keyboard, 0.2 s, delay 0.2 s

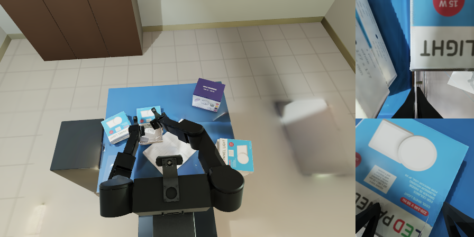R -163 1279 725, -37 77 52, 78 -3 62, 79. L -289 1301 628, -5 96 28, 99 0 15, 2. Camera 1330, -1 87 50, 100 1 0

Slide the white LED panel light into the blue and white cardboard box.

R> a4 r12 w4 i1 q1 x79 L> x2
